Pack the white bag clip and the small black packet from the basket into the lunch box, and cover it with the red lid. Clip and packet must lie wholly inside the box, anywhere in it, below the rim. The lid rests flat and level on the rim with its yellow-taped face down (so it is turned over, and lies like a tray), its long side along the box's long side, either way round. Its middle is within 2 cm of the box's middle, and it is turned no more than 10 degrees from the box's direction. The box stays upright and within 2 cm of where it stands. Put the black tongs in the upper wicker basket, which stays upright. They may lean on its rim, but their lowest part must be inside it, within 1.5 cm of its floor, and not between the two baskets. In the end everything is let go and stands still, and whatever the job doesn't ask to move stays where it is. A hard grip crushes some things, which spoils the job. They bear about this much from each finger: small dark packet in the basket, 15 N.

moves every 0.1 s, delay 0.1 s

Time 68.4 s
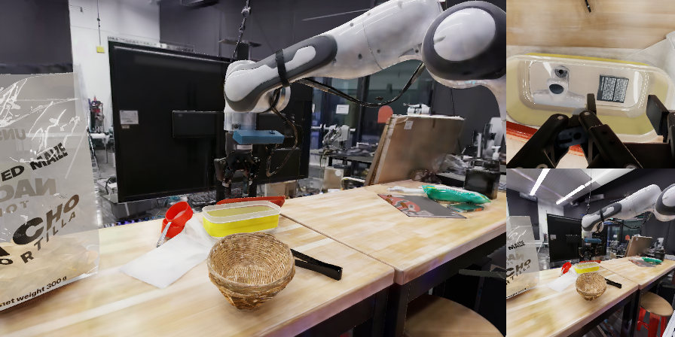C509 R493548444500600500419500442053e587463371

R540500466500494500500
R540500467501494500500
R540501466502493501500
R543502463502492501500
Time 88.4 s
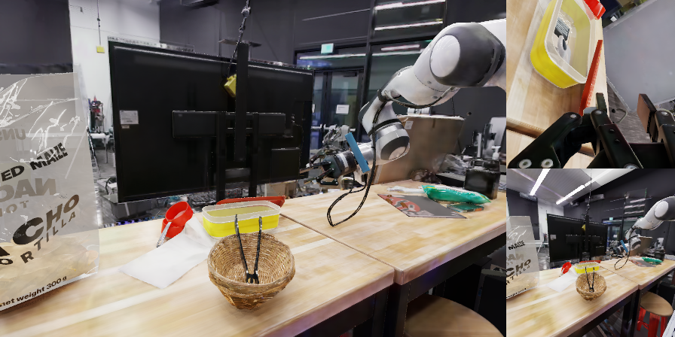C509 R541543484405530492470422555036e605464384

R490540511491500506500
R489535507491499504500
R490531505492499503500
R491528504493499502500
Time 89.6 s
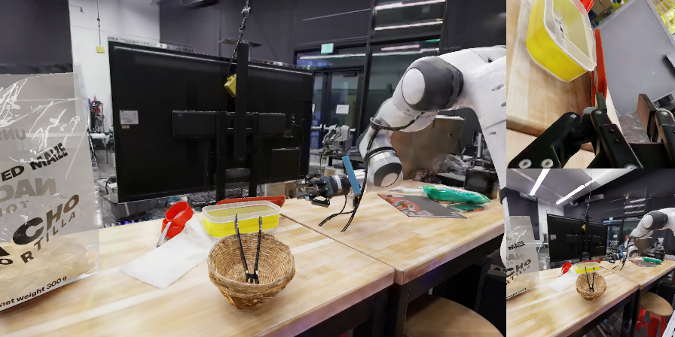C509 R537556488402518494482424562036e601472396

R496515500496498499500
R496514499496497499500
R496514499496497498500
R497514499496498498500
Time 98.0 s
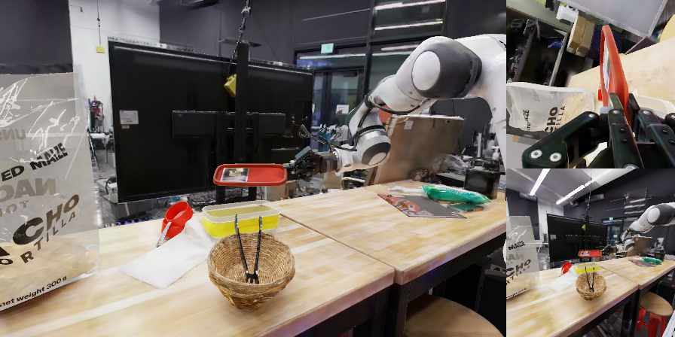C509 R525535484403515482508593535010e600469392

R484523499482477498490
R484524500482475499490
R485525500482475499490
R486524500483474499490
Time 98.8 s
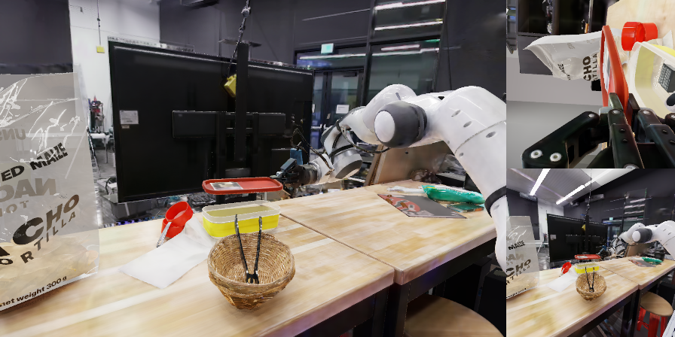C509 R515545478419503441499600505010e594494413

R502521506495490499490
R504515506496492499490
R505512506497494499490
R505510506497495499490
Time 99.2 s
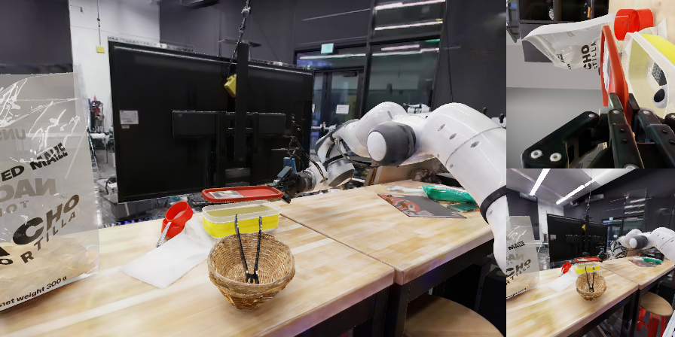C509 R514551478423501436500600501010e593503418

R505511506498496500490
R505512505498496500490
R505511505498496500490
R505508504498497500490
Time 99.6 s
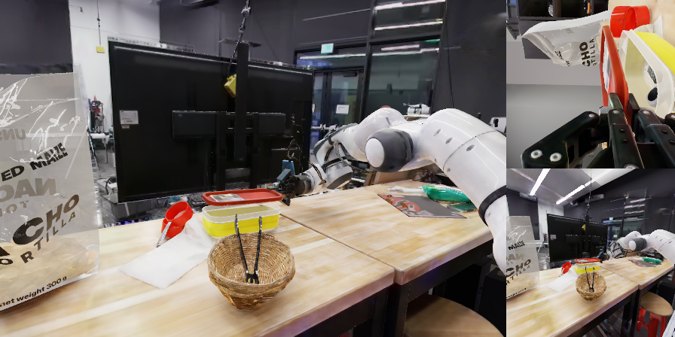C509 R514553478424500435500600501010e594507419

R505505504498497500490
R505503504
R505502504
R505502504
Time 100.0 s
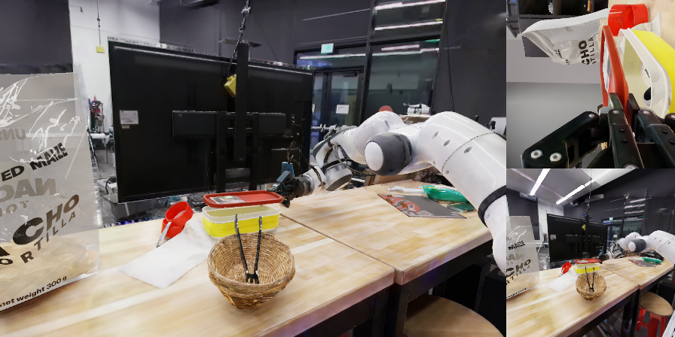C509 R514554478425500434500600500010e594509420

R504502504
R503501504
R501500502
hold
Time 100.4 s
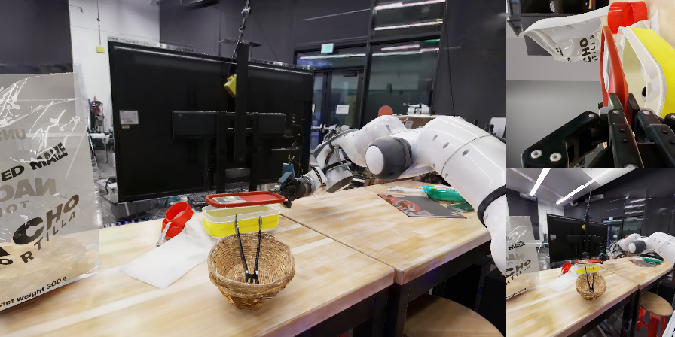C509 R516555479426498433499600498010e595512421

R498499499
R498499499
hold
hold
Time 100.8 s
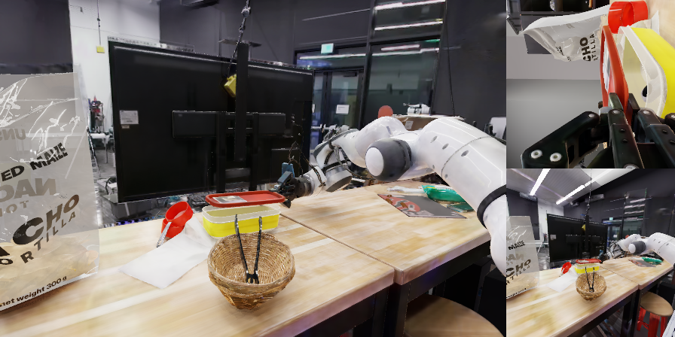C509 R515554479426499432499600499010e595512421

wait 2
R499504499
R498507500
R498510500500501499490
R498511501
R498512501
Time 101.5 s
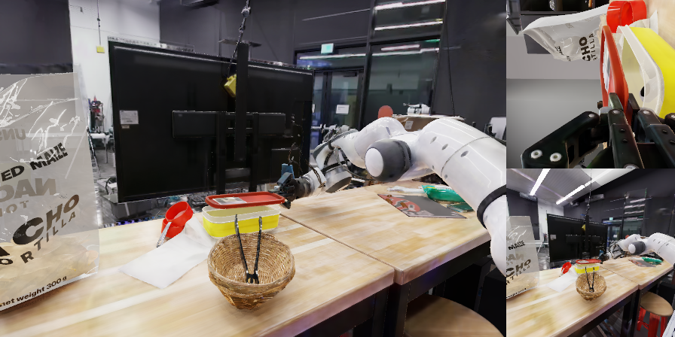C509 R515556479427499432500600498010e595513422

R498512502
R498511502
R497509502
R497507503
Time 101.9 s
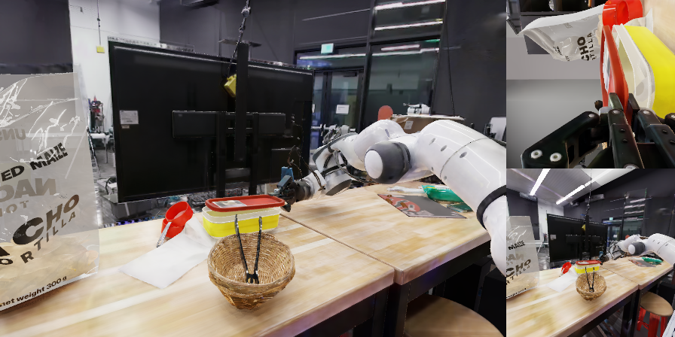C509 R515558478427498432500600497010e595514422

R497505503
R497504503
R497504503503501500516
R498504503503501500516
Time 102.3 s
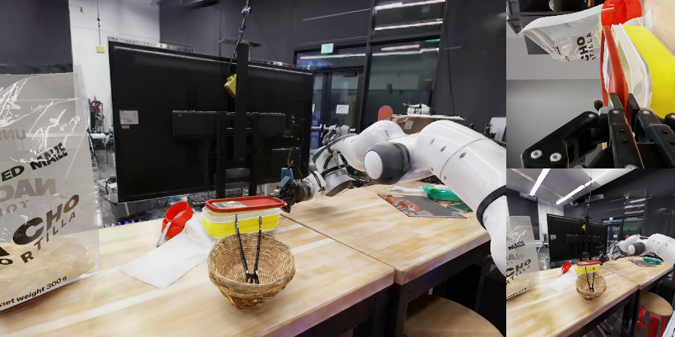C509 R515558478427498432500600497010e595514422

R498504503503501500516
R498505502502501499508
R499504501
R500503501
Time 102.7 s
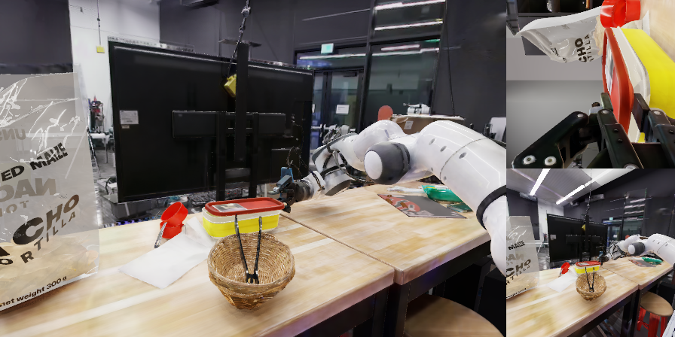C509 R515559479426500433501600499026e595514422

hold
hold
hold
hold
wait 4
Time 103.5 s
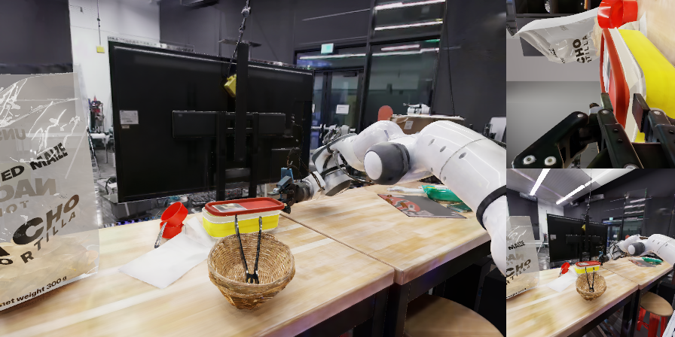C509 R515560480426500433501600499026e595514422

hold
R507499504500502500500
R514499508500505500500
R525493513501509499540
R534486516501513497540
R536472512502516493540
R536459505503517490540
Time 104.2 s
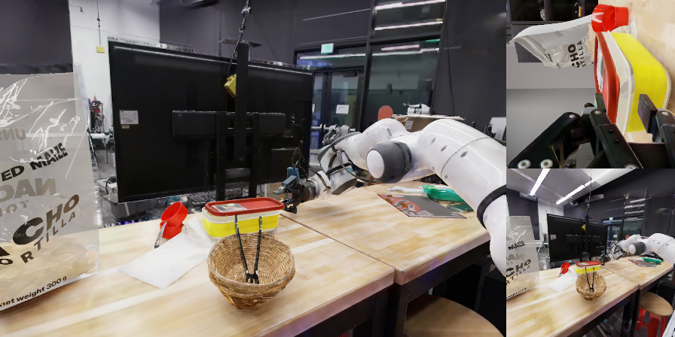C509 R522560485421505439505600502046e597509420

R529454497504516489540
R523455490503514489533
R515466485501511491524
R509477483499509493516
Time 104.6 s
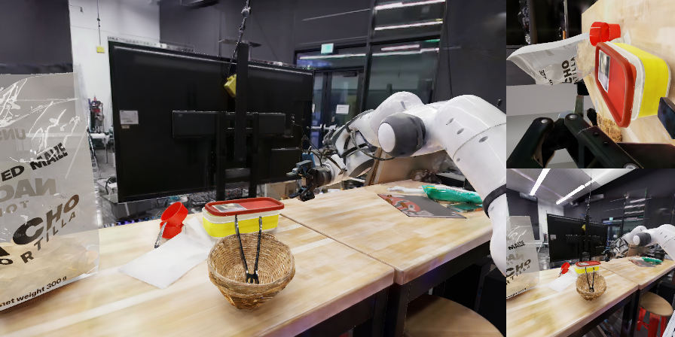C509 R531548488415518450517598508082e600494414

R504488484497507496507
R501495486496505498500
R499499488496504499500
R499499490496503499500
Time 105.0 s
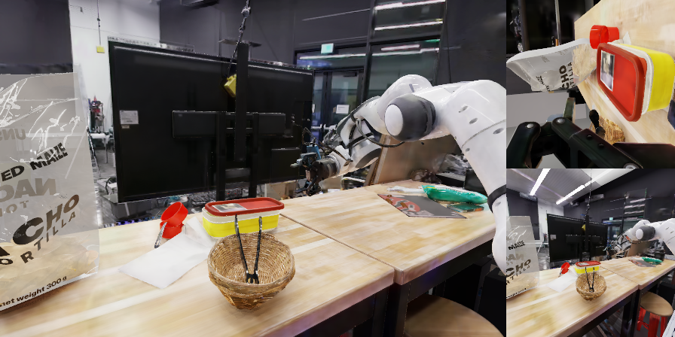C509 R533545487414521453520598508088e600487410

R499498491497503499500
R499497492497503499500
R500496492497502500500
R500497493497502500500
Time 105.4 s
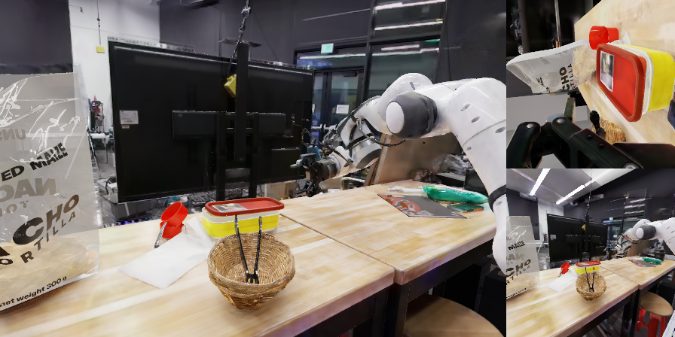C509 R532545486414521454520598507088e600485409

R501500496
R500502498
R500502500
R499502501
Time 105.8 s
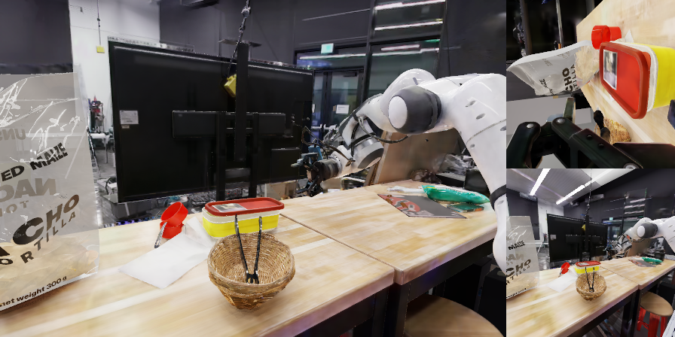C509 R533545484413520455520598504088e600483407

R498500502
R498500502
R499500502
R500500502
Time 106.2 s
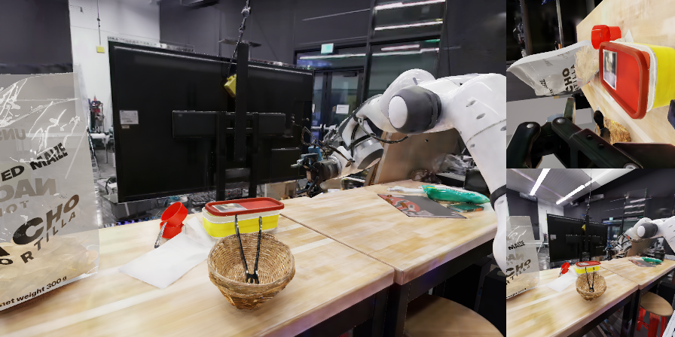C509 R532545484413520455520598504088e600483407

R500500503
R501500503
R501500503
R501499503
R501500502
R500500502
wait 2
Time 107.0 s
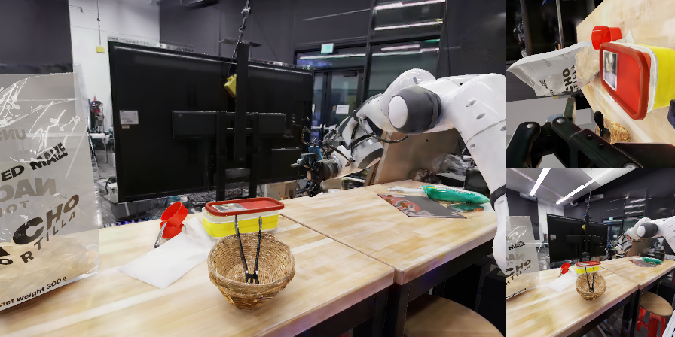C509 R532544484413520455520598504088e600483407

hold
R500502500
hold
hold
hold
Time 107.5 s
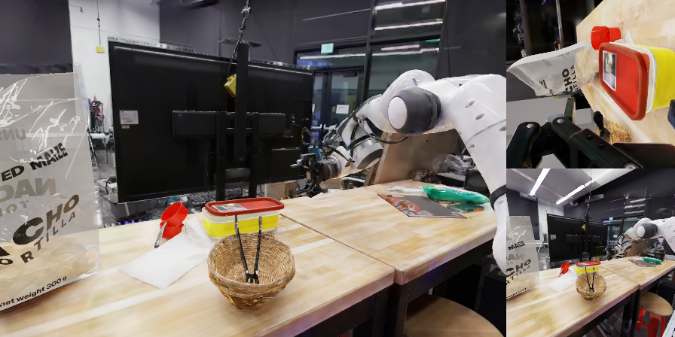C509 R532545485413520455520598504088e600484407

done
